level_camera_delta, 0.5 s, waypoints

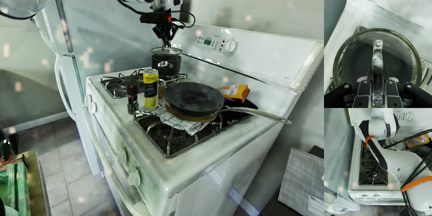R 33 152 873, 20 93 32, 86 -1 -50, 16. Camera 341, 2 53 85, 100 -4 0

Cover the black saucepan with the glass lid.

R501521502500500502484
